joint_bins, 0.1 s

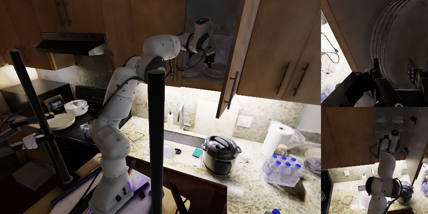R joints -19 26 4 -64 4 129 85, 803 -223 935, 62 -13 -78, 76 -15 63, 45. Camera -332 -444 1182, 77 43 -48, 49 -87 0

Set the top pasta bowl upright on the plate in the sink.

128 128 127 128 128 128 128 131
